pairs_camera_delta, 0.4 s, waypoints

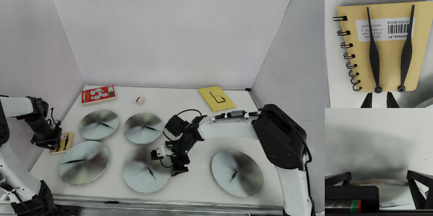R 36 239 727, -38 74 55, 22 65 -73, 96. L -482 176 762, 1 75 67, 99 -11 12, 20. Camera 691, 1 -73 -69

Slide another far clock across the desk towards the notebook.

R: position x=-39 y=+0 z=-9 rotation rx=+0.5 ry=+3.3 rz=+4.1 | L: position x=-1 y=+1 z=+0 rotation rx=-0.1 ry=-0.1 rz=+0.1 grip=-1
